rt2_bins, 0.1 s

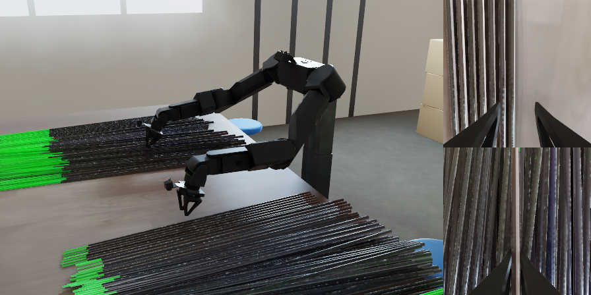R 628 -381 63, 48 -2 -88, -3 -100 0, 9. L 631 321 52, 31 2 -95, 12 -99 2, 42. Camera 987 1688 805, -32 -88 -34, -94 34 0

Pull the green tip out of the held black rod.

0 129 128 126 128 128 128 255 128 128 126 128 128 128 147
